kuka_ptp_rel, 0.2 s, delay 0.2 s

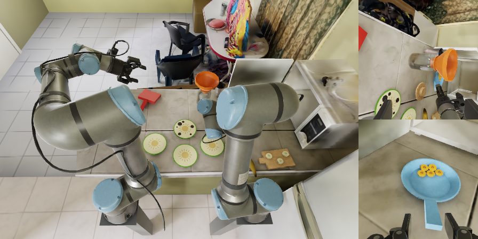R joints 98 -66 132 -176 -139 53, 492 -308 85, 33 -74 -59, -85 -50 16, 46. L joints -62 -96 -100 -93 39 24, 567 222 304, 21 -79 -57, 15 -55 82, 87. Camera -191 47 997, 57 -2 -82, -1 -100 1

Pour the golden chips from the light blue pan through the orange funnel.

R: PTP_REL {A1 0.49, A2 1.24, A3 0.41, A4 -1.82, A5 -1.16, A6 2.30}
R: GRIP(45.9)
